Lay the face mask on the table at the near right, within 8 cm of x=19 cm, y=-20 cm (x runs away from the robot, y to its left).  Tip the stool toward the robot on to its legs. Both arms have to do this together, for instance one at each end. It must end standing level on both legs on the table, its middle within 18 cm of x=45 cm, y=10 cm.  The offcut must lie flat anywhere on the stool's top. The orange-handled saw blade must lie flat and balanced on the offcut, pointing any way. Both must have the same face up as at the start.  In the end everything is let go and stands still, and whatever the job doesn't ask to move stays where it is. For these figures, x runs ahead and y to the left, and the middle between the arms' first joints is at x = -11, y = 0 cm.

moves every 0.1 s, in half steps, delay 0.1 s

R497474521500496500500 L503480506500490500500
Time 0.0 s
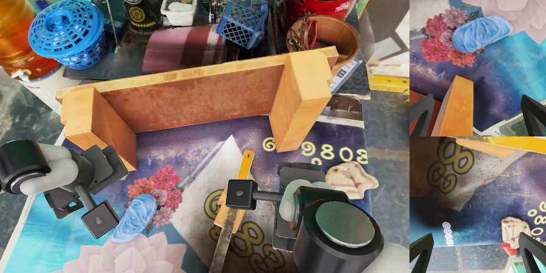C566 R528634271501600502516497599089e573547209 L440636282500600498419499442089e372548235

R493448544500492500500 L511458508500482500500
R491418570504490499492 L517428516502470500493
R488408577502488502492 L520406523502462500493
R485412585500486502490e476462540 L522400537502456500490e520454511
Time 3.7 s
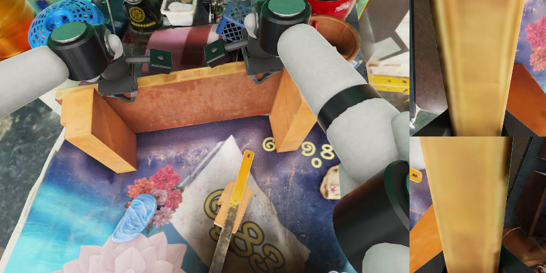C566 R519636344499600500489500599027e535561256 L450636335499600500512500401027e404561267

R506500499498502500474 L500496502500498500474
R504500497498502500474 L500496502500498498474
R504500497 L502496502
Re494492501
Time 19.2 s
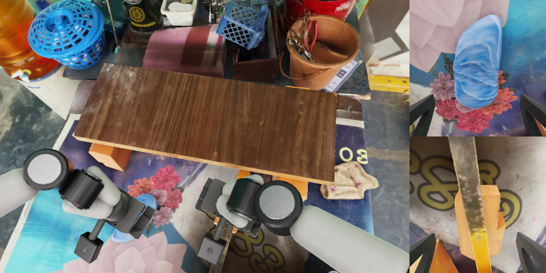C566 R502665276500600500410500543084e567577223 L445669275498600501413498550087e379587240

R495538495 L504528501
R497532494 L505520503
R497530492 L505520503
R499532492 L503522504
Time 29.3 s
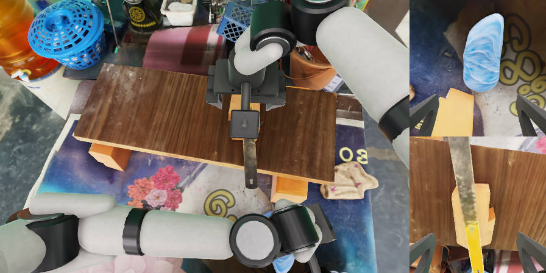C566 R510624319500600499400500509084e547555249 L530658263500600501404500473079e439600259

hold
hold
hold
hold
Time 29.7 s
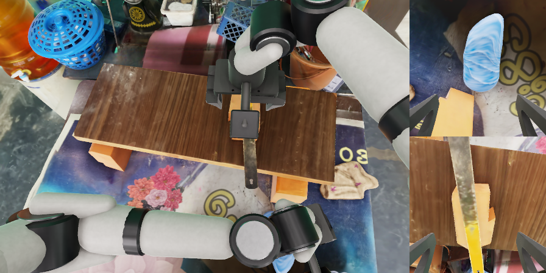C566 R510624319500600499400500509084e547555249 L530658263500600501404500473079e439600259

done
